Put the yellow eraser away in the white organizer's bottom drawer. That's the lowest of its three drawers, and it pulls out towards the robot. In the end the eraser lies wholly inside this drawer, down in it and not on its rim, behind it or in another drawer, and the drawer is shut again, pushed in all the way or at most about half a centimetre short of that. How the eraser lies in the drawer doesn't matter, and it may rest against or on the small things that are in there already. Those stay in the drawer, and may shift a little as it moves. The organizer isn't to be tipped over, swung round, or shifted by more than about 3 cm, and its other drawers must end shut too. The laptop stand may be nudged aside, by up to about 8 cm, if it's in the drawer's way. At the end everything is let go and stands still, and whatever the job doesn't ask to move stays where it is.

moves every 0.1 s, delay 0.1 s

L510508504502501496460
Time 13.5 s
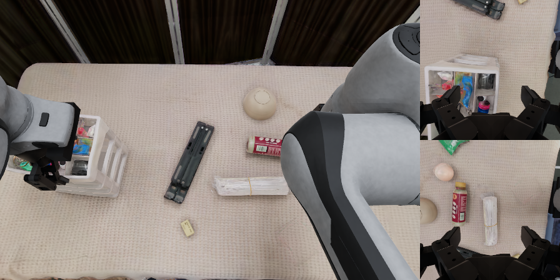C568 R550637294499600500501500400085e554553176 L425637292499600501501501400085e428553172

L520515508503501492460
L531525512505501488461
L537533513505502485470
L534533511504502486480
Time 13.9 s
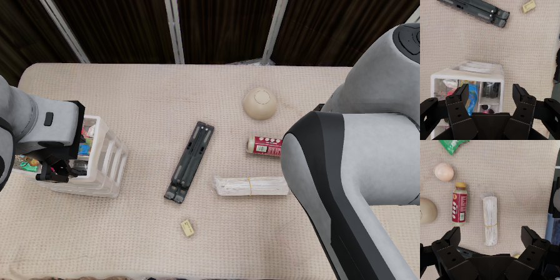C568 R550637294499600500501500400085e554553176 L429639294506600506502506400057e427553173

L535535510504501485490
L536535510505499485500
L533532508505499486500
L533535506504497486500
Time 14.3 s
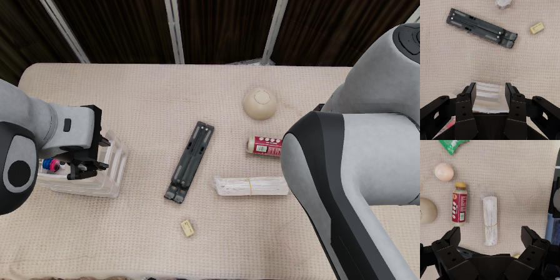C568 R550637294499600500501500400085e554553176 L440647298520597511504511401042e424551177

L533538504503496486500
L529535503503496487500
L528539500501495488500
L528541498500493489500
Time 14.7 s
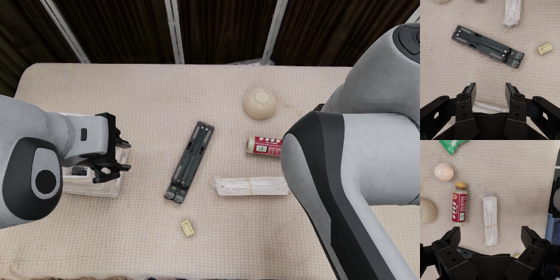C568 R550637294499600500501500400085e554553176 L449656300533593517510514401042e420549182

L525539497500493490500
L523542492499492492500
L522544489498491493500
L518541488497492495500
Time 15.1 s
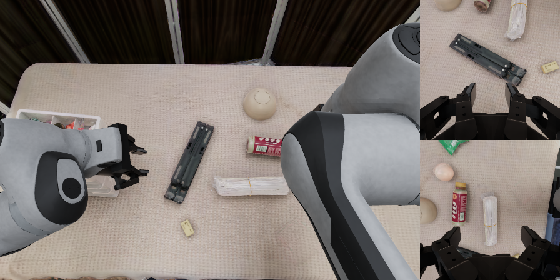C568 R550637294499600500501500400085e554553176 L457665299542589520520513403042e417547190

L515544484497491497500
L511546482496490498500
L508542483497491500500e516495543
L500544478496489503500e522496541
